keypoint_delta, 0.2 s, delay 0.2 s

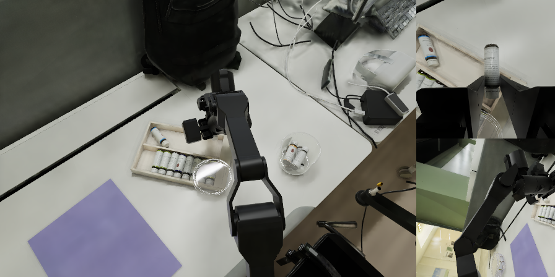R 15 692 446, -18 92 34, 95 6 31, 20. Camera 772, 0 85 52, 100 0 0

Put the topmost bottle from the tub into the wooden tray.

R410522497477494485455493503
